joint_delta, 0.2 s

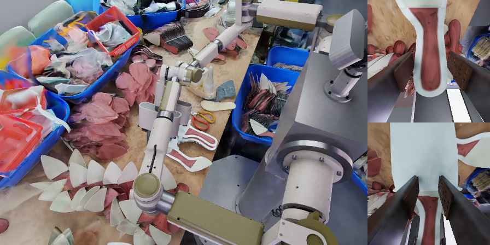R joints -10 80 -83 -90 -60 -26, 474 49 164, -1 48 -88, -100 -9 -4, 29. L joints 0 89 -76 -86 115 14, 463 156 240, -4 42 -91, -100 -3 3, 52. Camera 175 547 1073, 24 -53 -81, -91 -41 0

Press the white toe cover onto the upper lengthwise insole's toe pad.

R499500498493500505501 L500500500500500500473
